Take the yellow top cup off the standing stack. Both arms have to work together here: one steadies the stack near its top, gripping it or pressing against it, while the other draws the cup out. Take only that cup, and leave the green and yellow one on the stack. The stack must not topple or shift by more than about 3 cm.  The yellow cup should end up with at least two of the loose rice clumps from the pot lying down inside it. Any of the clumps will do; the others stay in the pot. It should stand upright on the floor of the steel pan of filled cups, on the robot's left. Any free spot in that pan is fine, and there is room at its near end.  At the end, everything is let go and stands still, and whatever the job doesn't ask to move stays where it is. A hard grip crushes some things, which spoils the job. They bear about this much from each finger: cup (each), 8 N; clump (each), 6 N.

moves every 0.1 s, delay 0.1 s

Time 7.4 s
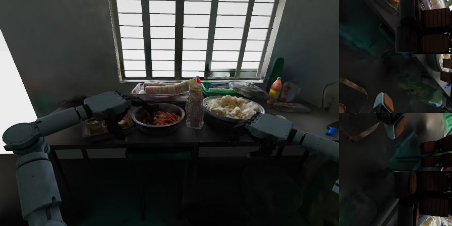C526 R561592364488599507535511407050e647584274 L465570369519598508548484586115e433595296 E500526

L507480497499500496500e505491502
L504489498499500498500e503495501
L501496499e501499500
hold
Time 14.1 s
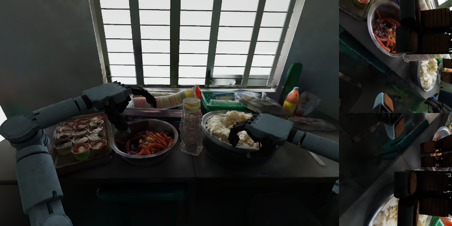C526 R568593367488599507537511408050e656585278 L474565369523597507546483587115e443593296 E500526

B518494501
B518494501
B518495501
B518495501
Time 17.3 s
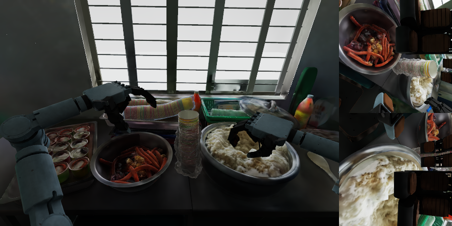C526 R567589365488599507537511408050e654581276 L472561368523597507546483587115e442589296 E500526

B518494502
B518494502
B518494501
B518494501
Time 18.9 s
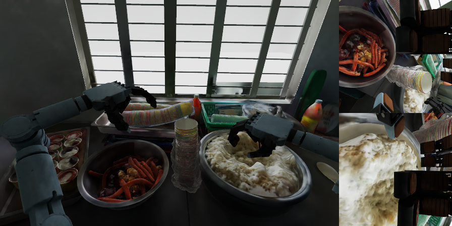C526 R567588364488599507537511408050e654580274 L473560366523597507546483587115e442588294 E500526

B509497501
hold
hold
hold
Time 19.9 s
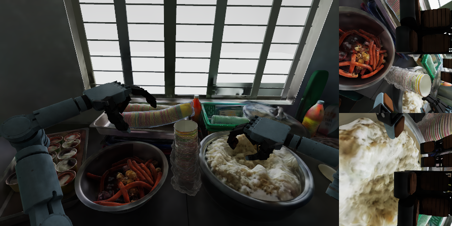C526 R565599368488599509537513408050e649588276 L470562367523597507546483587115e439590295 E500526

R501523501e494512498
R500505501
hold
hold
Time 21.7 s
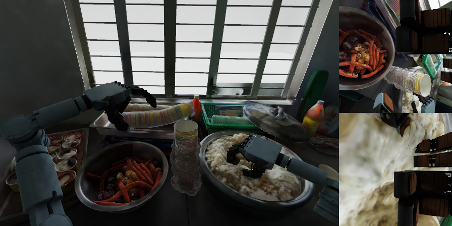C526 R566617369488599507538511408025e644599274 L470562367523597507546483587115e439590295 E500526

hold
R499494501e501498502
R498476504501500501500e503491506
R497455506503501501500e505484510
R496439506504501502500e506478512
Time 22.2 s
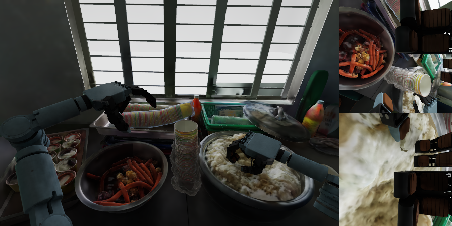C526 R565607370486599508538513408026e645595276 L470562367523597507546483587115e439590295 E500526

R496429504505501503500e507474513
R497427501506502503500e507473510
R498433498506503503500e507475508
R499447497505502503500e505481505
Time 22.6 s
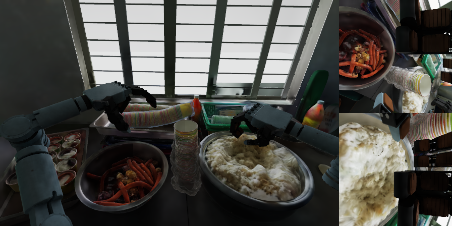C526 R563580370482597514535519408026e647586280 L470562367523597507546483587115e439590295 E500526

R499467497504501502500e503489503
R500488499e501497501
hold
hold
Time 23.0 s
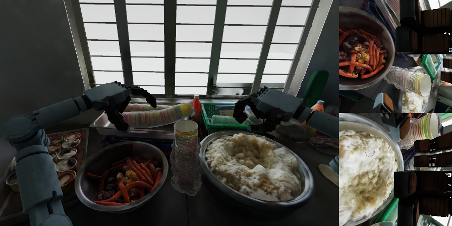C526 R562568369479596518533524409026e648581281 L470562367523597507546483587115e439590295 E500526

hold
hold
R500501500500500500526
R500502500500500500526
R500501500500500500511
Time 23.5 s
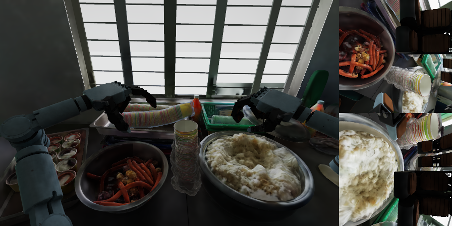C526 R563568369479596518533524409044e648581281 L470562367523597507546483587115e439590295 E500526

hold
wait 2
R500511501499499499500e499502500
R501536503496496496500e498506499
R502562502493492494500e497510499
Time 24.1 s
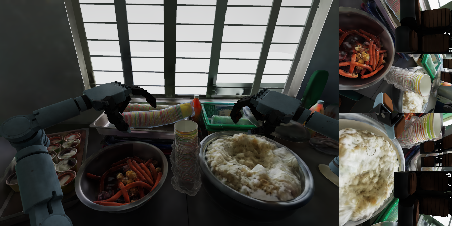C526 R563572370481597517535523409049e648582280 L470562367523597507546483587115e439590295 E500526

R504574500493491494500e496513498
R506572497494492496500e495515497
R507558495496494499500e496513497
R505536497498497500500e498508498
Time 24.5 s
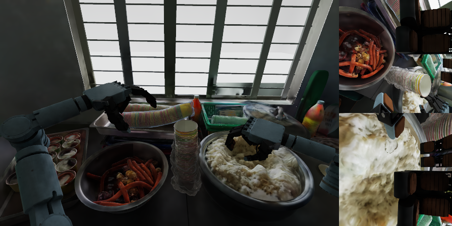C526 R565601370487599507547512413049e647587280 L470562367523597507546483587115e439590295 E500526

R501514498e499503500
R500502499
hold
hold
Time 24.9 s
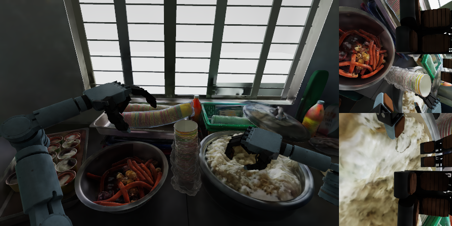C526 R566608369487599505549511413049e646589279 L470562367523597507546483587115e439590295 E500526

hold
R500511500e498504500
R500529501e494511499
R499533499e493513499
R499516499e496507500
R500504500
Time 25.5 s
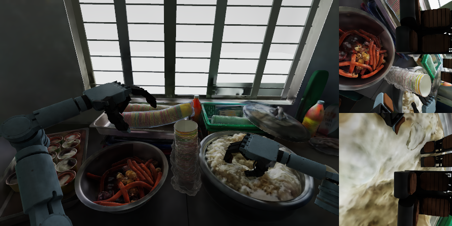C526 R566616369486599506549512414048e645592279 L470562367523597507546483587115e439590295 E500526

hold
hold
hold
R500502500500500499474
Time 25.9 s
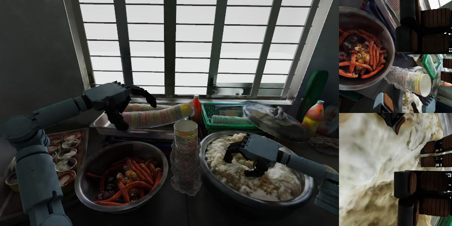C526 R566616369486599505549512414048e644592279 L470562367523597507546483587115e439590295 E500526

R500502500500500499474
hold
hold
hold
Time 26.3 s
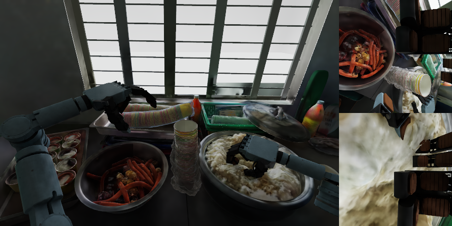C526 R566617369487599505549511414023e644592279 L470562367523597507546483587115e439590295 E500526

hold
R499496500e500499501
R497483501e501496502
R495466503500501501500e502492504
R495451504502502501500e503489504
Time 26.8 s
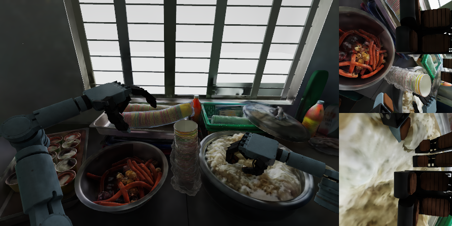C526 R564613369487599504549510413024e645591279 L470562367523597507546483587115e439590295 E500526

R496440503504503502500e504487504
R497434503505504503500e504486504
R498434501506505504500e504486504
R499439500507505504500e504488503
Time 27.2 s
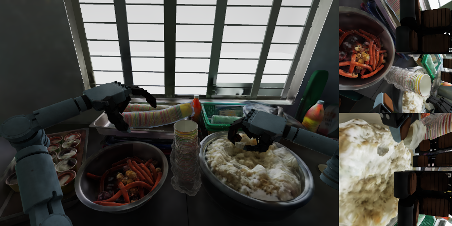C526 R563586370483598509544516411024e646586281 L470562367523597507546483587115e439590295 E500526

R499451498506504504500e502491503
R500469498504503502500e501495501
R500489499e500498501
hold
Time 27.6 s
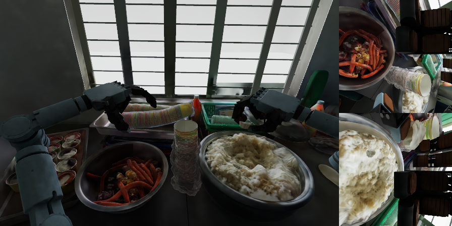C526 R562569369479596516538524411024e647582282 L470562367523597507546483587115e439590295 E500526

hold
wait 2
R497500502e497503502
R488498508502500501500e490506509
R476497515505501501500e480509517
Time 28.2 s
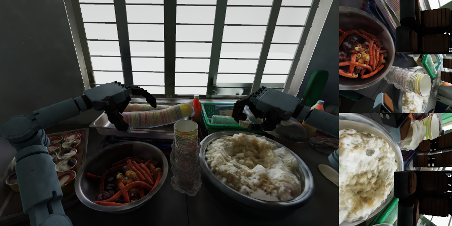C526 R561568371479596518537525411024e645583284 L470562367523597507546483587115e439590295 E500526

R464496518504501503500e470512523
R455495521504501503500e461514526
R449496520503502503500e454514526
R444497517503502504500e449515523
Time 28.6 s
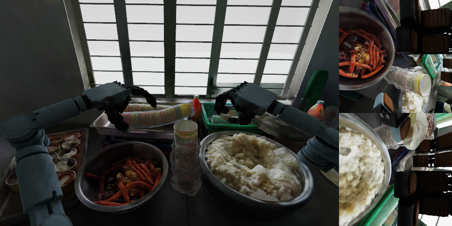C526 R546566379477594525534532412024e631587293 L470562367523597507546483587115e439590295 E500526

R442498513502502503500e446513518
R441501507500502503500e447510514
R447502504500502501500e450509508
R454502500e456507504
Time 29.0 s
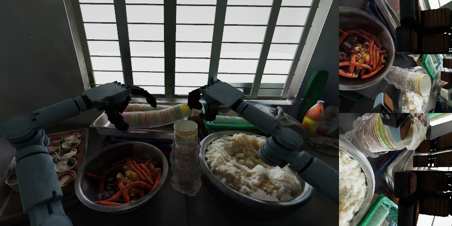C526 R520565386476592530528536411024e608593300 L470562367523597507546483587115e439590295 E500526

R463503495498500502500e465507500
R477502495498500503500e480504499
R492501499e493501500
hold
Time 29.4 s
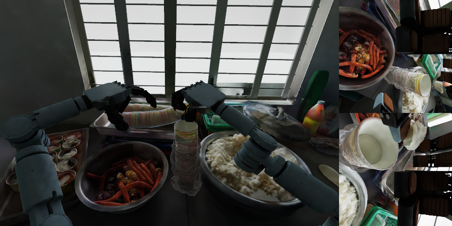C526 R509566385474592528527535410024e597594301 L470562367523597507546483587115e439590295 E500526

hold
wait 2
R499510500e496508496
R499527501e488522487
R499532501e486524485
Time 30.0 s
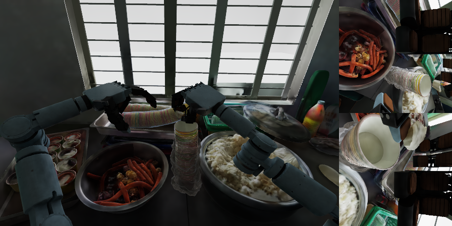C526 R509569385474592529527536411024e596596300 L470562367523597507546483587115e439590295 E500526

R498517499e493512493
R499504499
hold
hold
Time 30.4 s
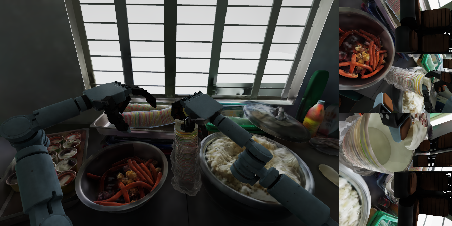C526 R509576385474592528527535410024e593602296 L470562367523597507546483587115e439590295 E500526

hold
R500501500500500500527
R500501500500500500527
R500501500500500500511
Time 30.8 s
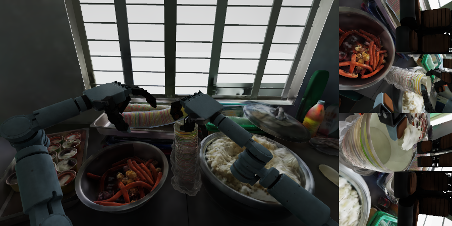C526 R509575385474592528527535410047e592602296 L470562367523597507546483587115e439590295 E500526

hold
hold
hold
R500500501e500499501
R501497503500503500500e498499501
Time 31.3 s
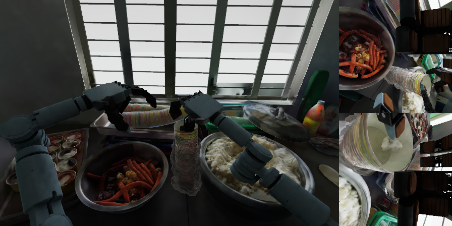C526 R509576385474592528527535410047e592602296 L470562367523597507546483587115e439590295 E500526

R503494505500506500500e495499500
R504490506500508500500e492499500
R505488506500510500500e488499500
R506487506500512501500e487499499
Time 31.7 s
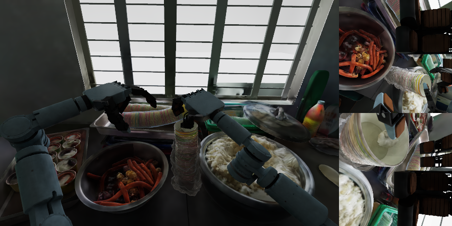C526 R511573388478593531517535408047e590602296 L470562367523597507546483587115e439590295 E500526

R509487505499514501500e486499499
R513488503498514500500e484498499
R514488499497514501500e484498498
R515490496496515502500e484498498
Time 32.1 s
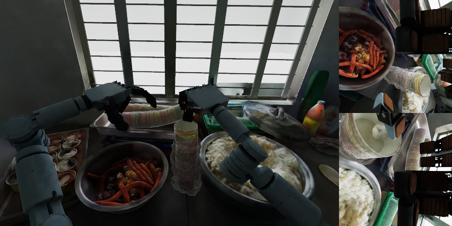C526 R517568390485593533496533406047e583601296 L470562367523597507546483587115e439590295 E500526

R517493494496514501500e484498497
R518496492495513501500e484498497
R516498489494512502500e485498497
R514500488494510501500e487498497
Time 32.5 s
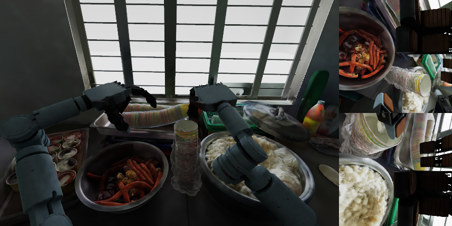C526 R525566387491596528475525406047e576600295 L470562367523597507546483587115e439590295 E500526

R513501489495509501500e489498498
R511501490496507501500e491498498
R508502491496505501500e493499498
R504501495498503501500e496499499
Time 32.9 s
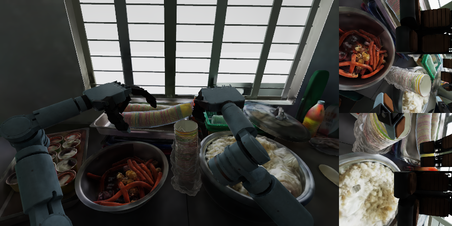C526 R531567382494598521463517409048e572599294 L470562367523597507546483587115e439590295 E500526

Re499500500
hold
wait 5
R507514498498504500500e503506497
R525547492494513500500e511521489
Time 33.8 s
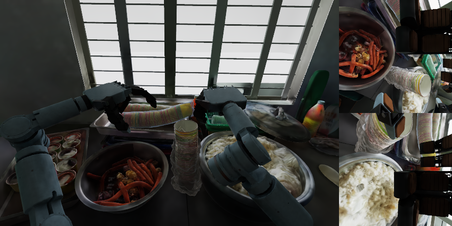C526 R532567381494598520460516410048e572600293 L470562367523597507546483587115e439590295 E500526

R542578480492520499500e520536478
R547589468493523498500e524541469
R539577462495519497500e521535468
R523549471497511498500e515522477
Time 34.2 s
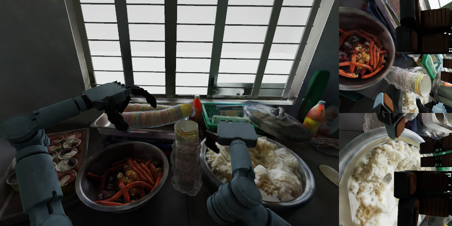C526 R551602368499599511433508426048e579613284 L470562367523597507546483587115e439590295 E500526

R509520488499504499500e506509491
R502504498
hold
hold
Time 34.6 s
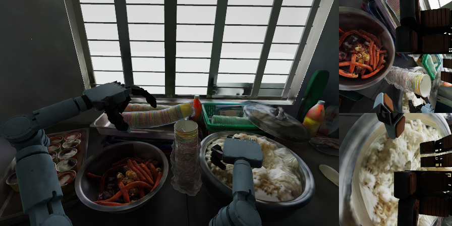C526 R553607365501599510430508429048e582617279 L470562367523597507546483587115e439590295 E500526

hold
R500510500e501504495
R501529500e504511486
R501534498e504512484
R501518498e501506492
R501505499
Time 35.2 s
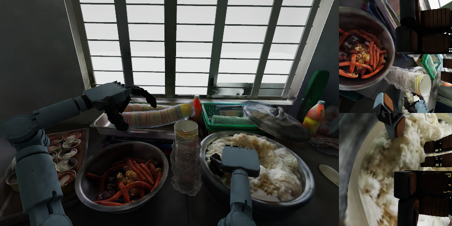C526 R553616365500599510431507428047e583621275 L470562367523597507546483587115e439590295 E500526

hold
hold
hold
R500500500500501500475
R500501500500501500475
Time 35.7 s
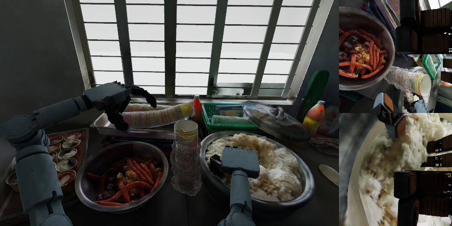C526 R553617365500599510430508429038e584621274 L470562367523597507546483587115e439590295 E500526

hold
hold
hold
hold
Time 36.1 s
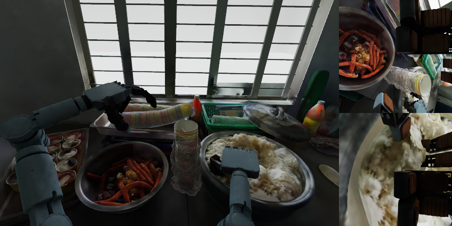C526 R553617365501599510430508429024e583620275 L470562367523597507546483587115e439590295 E500526

R500489503e497496506
R501460509502501500500e491486519
R500429511503501501500e484473533
R496411507503498501500e479462539
R491408500504495501500e479457535
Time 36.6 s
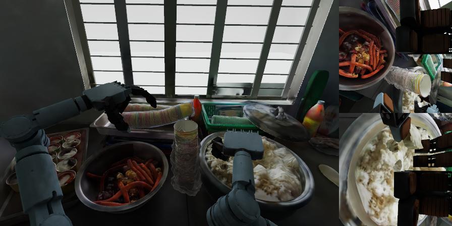C526 R554596368502599512430510429024e579612284 L470562367523597507546483587115e439590295 E500526

R490423493504494500500e482461527
R493452493503496499500e488475515
R496481497e495490505
R499497499
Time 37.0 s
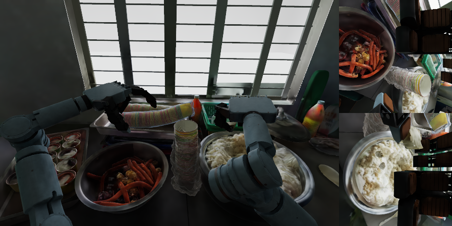C526 R551568366503599516435514426024e572599294 L470562367523597507546483587115e439590295 E500526

hold
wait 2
R492498505502499500500e500499501
R474492517507495498500e499496502
R455489529511491496500e497492504
